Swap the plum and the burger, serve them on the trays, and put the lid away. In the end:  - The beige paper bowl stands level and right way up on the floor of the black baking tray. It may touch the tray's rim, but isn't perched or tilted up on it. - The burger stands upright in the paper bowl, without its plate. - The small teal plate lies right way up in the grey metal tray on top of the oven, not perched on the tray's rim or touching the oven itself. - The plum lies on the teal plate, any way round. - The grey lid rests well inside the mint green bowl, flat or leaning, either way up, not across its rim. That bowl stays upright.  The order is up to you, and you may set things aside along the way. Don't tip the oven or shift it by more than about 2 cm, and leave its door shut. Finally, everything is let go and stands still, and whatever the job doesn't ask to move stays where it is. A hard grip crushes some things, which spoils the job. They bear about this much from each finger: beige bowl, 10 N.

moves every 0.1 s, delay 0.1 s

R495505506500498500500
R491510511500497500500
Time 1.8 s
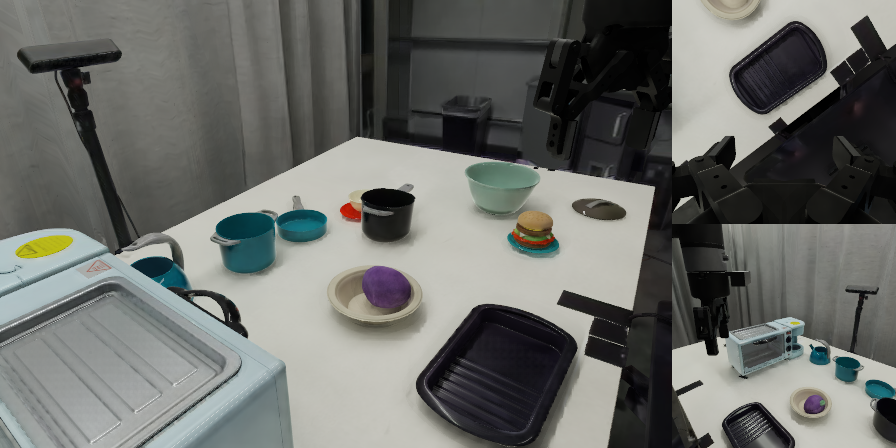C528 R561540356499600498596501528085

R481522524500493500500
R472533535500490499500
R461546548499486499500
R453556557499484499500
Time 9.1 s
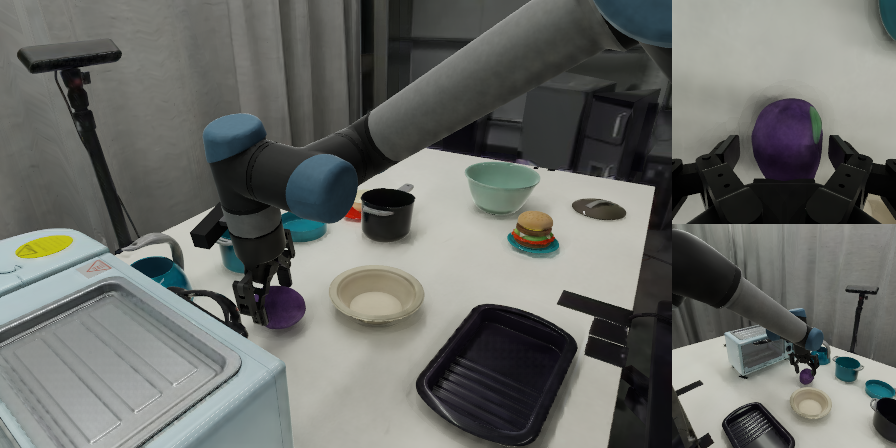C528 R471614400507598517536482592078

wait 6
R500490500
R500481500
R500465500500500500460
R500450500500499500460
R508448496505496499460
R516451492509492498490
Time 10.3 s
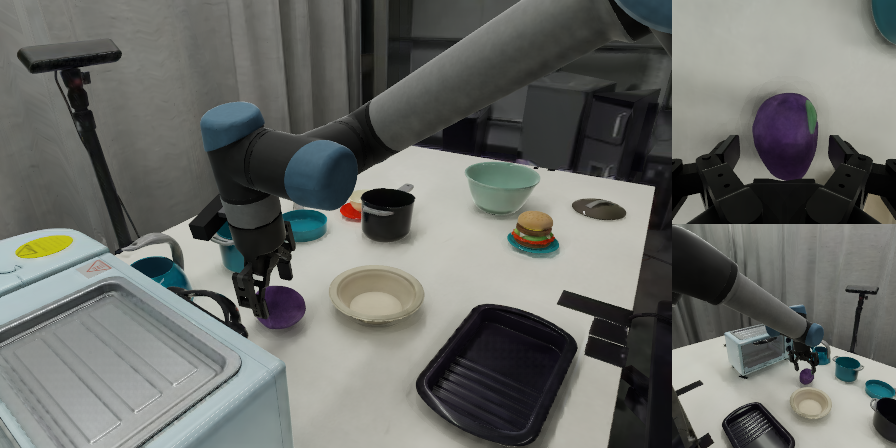C528 R472608400508598516536482592063

R535463483519485496460
R553474474527480494474
R568489467537477493484
R579501463545476492484
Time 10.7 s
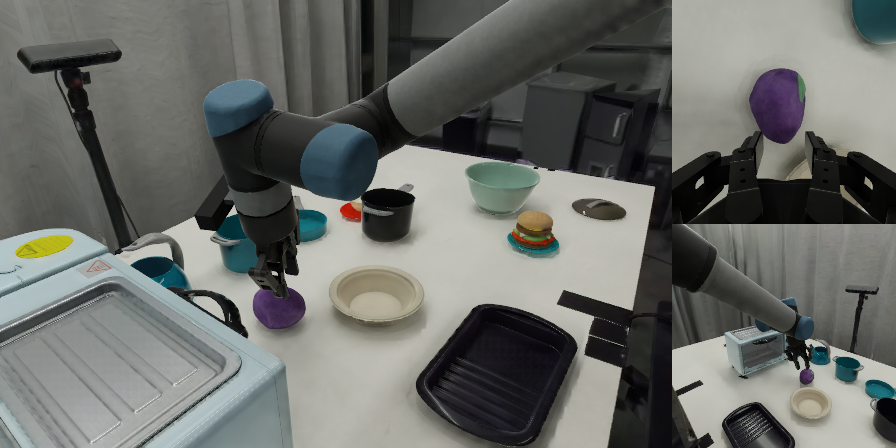C528 R479601396509595529525469592032

R581508463547478493500
R582511464547481494500
R573511468541486496500
R563510473535490499500
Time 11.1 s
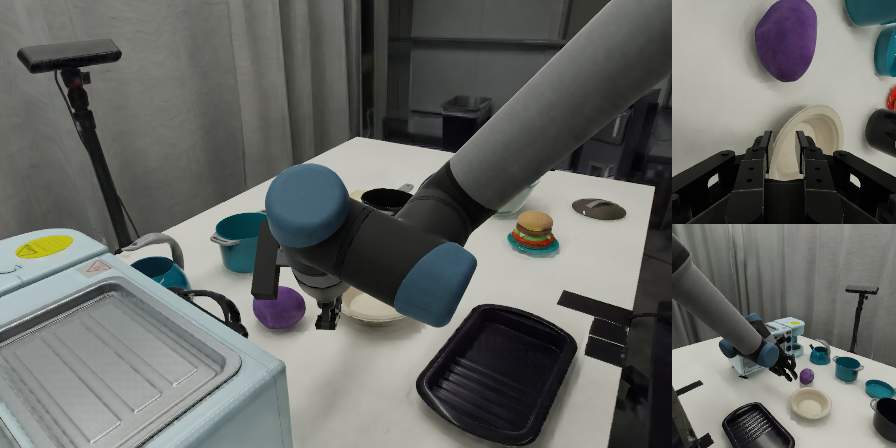C528 R498604388506577563505436577022

R546512482525494500500
R531514490516496501500
R518511495509498501500
R510508498505499501500
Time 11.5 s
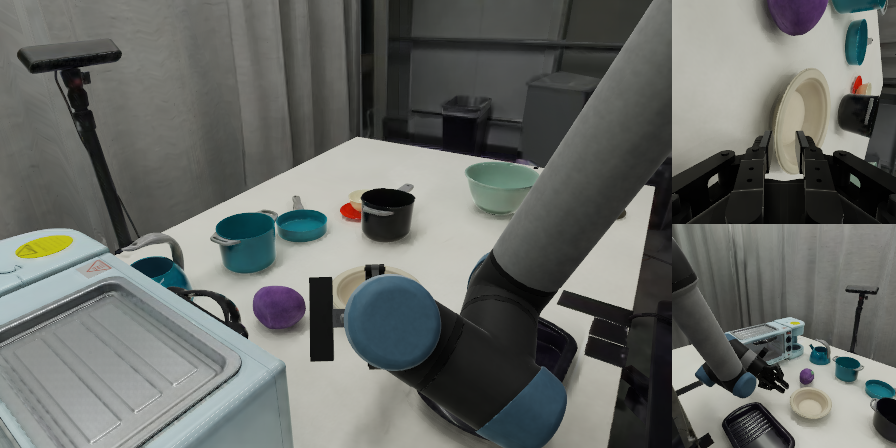C528 R510607383501560580500420560022

R504505499
R502502500
hold
hold
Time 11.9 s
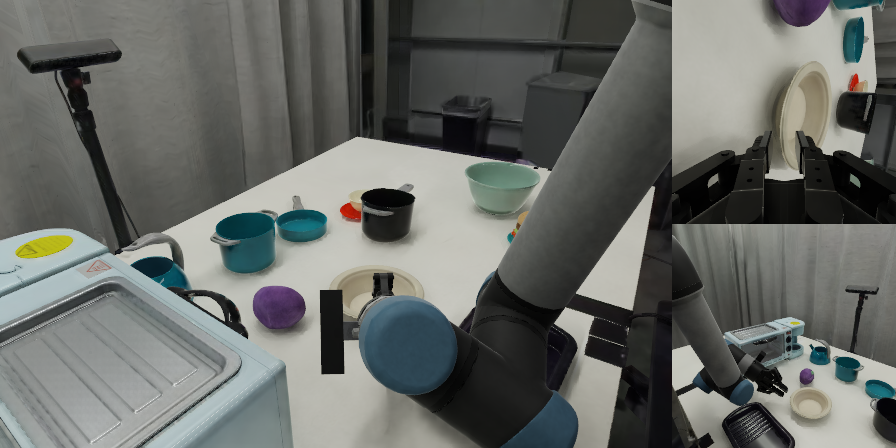C528 R512609383501558582500418558022

hold
hold
hold
R501505507
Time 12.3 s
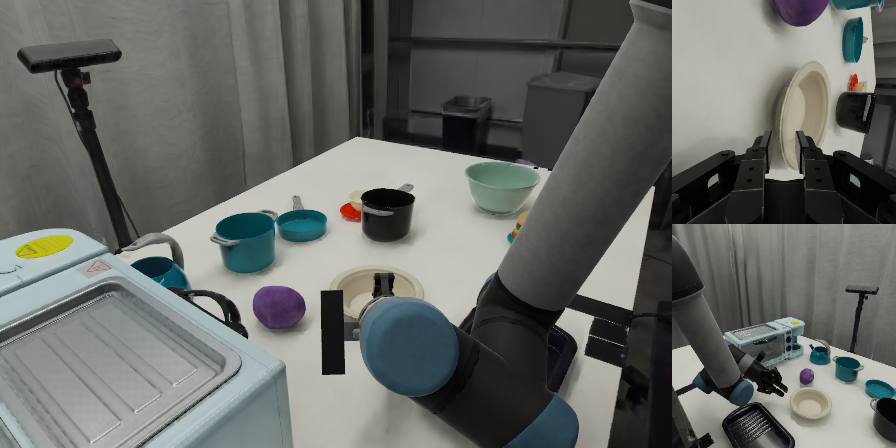C528 R512609383500557582500418557022

R502511514
R502517523
R502521529
R501521530
R500520528
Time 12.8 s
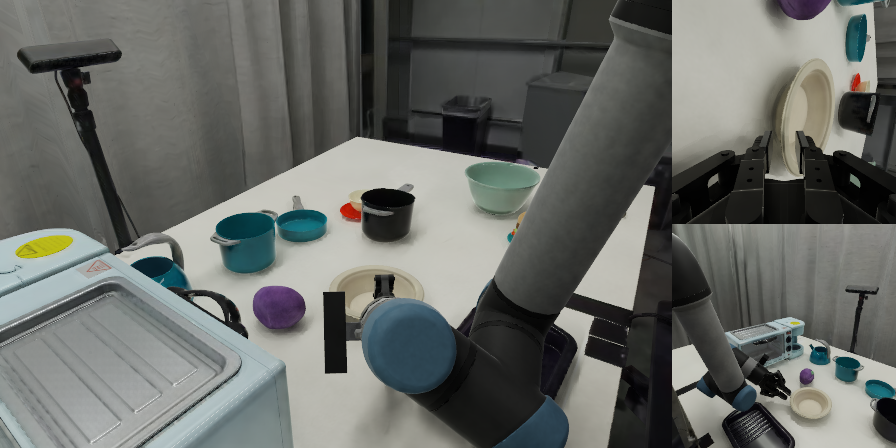C528 R513612387501557582500418557022

R500517523
R499515518
R499510512
R499507508
